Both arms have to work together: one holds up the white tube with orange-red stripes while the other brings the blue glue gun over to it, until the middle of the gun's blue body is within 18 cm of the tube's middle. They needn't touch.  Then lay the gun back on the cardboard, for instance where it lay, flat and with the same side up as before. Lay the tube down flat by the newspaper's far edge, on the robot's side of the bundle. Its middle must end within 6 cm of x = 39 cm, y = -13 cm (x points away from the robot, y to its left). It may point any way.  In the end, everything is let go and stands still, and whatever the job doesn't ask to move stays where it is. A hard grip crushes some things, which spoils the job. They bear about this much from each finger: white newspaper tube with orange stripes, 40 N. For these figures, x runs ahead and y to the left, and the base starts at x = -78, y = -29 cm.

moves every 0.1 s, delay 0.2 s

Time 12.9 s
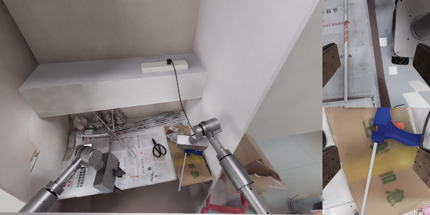C542 R541690378504594534599499490078e581622273 L453696333534594501504500400078e398625246 E500543

B518507496
B518507496
B517507496
B517506496
B517506496
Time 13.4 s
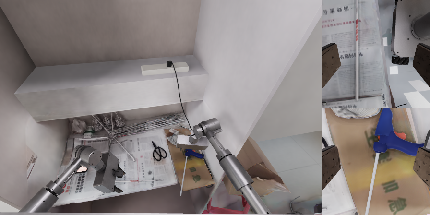C542 R541694374504594534599499489078e581625269 L453699329534594501504500400078e398628243 E500543

B517506496
B517507497
B517507497
B517507496
B512505497
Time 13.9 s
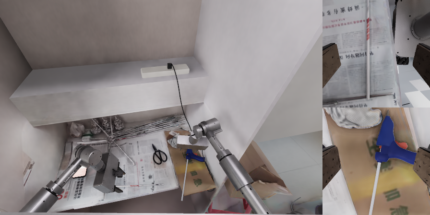C542 R540694376504594534599499490078e580625270 L452699331534594501504500400078e397628244 E500543

B508503498
hold
hold
hold
hold
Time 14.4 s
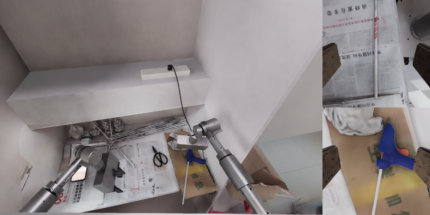C542 R540691376504594533599499489078e579622270 L451697331534594501504500400078e395626245 E500543

hold
R502505502500501499478 L500505500500500500460
R504510505500502498478 L500510500500500500460
R505512506500502497492 L500512500500500500471
R503508505 L500510500500500500488e489499504
R503507505500501498500 L500509501500500500494e487499505
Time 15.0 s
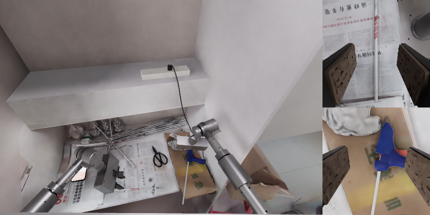C542 R541695377508594533599496487057e578622272 L451700331534594501503500400036e395626245 E500543

R504509505500502498500 L499510500
R503508505500501498500e504498510 L500509500
R503507504500501498500e505498510 L500508500
R503506504 L501507500
R503506504500501499500 L500507500e492499504
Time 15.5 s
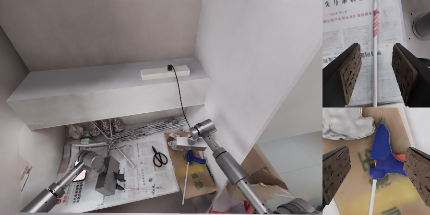C542 R543699379512594533599493485056e579621276 L451705331534594501504499400032e392625246 E500543

R503505503500501498500 L500506500e491499504
R502505503 L499505501
R501504503 L500504501
R501504503500501499500 L500504500
R501503502 L500504500
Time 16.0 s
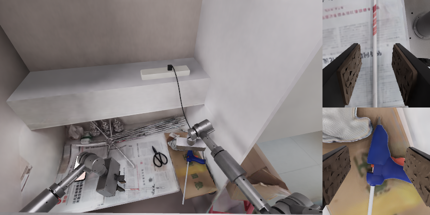C542 R544702381514594533598491484056e579620278 L451708331534594501504499400031e390625247 E500543

R501502502 L500503500
R501503502499500499500 L500503500
R502503502 L500503500
R501502502500501499500 L500503500e494499503
R501503501 L500504500e494499503
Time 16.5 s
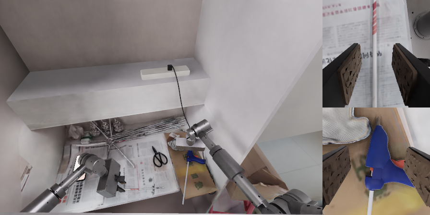C542 R545704382516594532598489484056e579620280 L451710331534594501504499400031e390625248 E500543

R501503502 L500504501
R501503502 L500503500
R502503502500501499500 L500503500
R502503502 L500504500
R501502502 L500503500
